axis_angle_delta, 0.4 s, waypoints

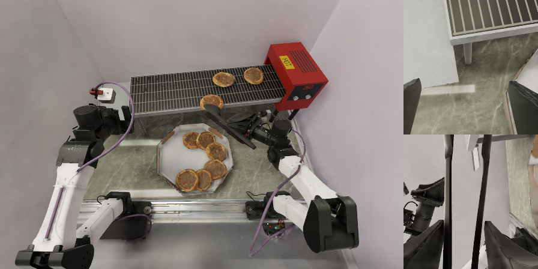R 277 -129 247, 60 79 -14, -12 -9 -99, 38. L 286 296 288, 90 -3 -43, -3 -100 0, 81. Camera -121 -3 856, 51 -1 -86, -1 -100 1

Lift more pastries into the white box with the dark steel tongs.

right position: 1.2 -1.8 -0.8; rotation: -0.11 0.17 -0.98 5.5; gripper: 3.8
left position: -0.1 -0.1 0.0; rotation: -0.14 0.82 -0.56 0.4; gripper: 8.1
